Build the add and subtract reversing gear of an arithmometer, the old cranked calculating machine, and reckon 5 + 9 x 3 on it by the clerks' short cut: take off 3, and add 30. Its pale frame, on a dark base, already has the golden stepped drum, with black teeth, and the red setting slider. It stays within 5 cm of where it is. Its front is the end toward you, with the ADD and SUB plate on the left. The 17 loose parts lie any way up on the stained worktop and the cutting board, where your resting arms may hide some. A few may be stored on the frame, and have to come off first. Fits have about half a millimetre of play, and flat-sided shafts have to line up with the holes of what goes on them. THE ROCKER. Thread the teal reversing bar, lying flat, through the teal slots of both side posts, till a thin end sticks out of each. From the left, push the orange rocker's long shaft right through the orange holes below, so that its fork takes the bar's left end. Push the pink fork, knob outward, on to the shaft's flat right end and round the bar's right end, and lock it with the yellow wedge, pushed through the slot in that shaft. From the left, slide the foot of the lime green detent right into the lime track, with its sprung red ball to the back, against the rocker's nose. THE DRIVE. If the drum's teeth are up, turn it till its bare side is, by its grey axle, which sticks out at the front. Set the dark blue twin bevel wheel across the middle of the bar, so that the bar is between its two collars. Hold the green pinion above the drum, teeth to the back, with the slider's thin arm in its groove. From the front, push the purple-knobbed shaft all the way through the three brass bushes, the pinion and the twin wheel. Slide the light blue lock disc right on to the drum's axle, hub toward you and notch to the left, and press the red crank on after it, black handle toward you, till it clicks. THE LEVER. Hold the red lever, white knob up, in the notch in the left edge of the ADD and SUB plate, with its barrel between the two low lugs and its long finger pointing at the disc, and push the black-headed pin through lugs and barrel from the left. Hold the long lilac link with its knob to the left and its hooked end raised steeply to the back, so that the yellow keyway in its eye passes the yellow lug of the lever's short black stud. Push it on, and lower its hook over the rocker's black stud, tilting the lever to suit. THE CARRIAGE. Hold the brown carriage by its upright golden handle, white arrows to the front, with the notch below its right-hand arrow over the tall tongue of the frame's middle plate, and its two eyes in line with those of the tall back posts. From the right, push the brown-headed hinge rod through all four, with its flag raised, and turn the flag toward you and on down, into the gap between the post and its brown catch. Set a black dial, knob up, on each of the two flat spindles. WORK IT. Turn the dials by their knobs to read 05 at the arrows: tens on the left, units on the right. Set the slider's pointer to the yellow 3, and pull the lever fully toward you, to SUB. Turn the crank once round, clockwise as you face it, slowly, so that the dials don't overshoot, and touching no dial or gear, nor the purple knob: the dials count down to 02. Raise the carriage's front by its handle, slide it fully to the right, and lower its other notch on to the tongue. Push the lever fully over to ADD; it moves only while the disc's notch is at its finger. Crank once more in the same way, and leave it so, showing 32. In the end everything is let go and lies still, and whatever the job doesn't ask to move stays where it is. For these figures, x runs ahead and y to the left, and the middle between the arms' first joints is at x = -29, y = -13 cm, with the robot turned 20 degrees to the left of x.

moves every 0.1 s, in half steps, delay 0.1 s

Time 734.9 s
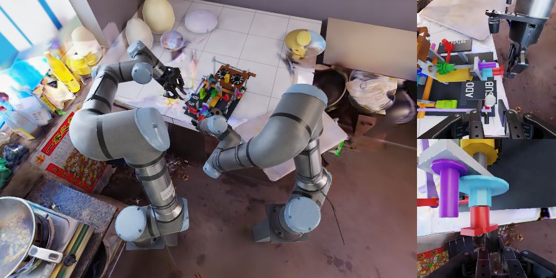C562 R481761405468584544575551458016 L466724429551585490452518414029

L510514498
L510514498
L510514498
L508512499
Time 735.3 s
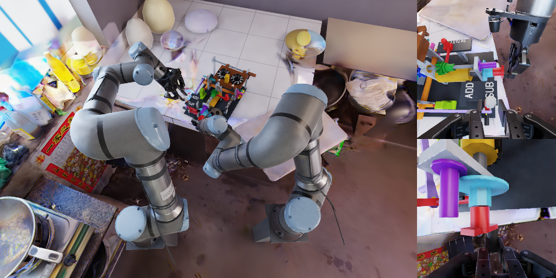C562 R481761405468584544575551458016 L466725428551585490452518414029

L507512498
L506510500
L506510500
L506510500
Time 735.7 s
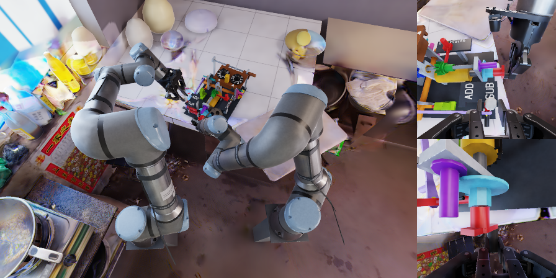C562 R481761405468584544575551458016 L467726428551585490452518414029

L507510498
L507510498
L507510498
L507510498
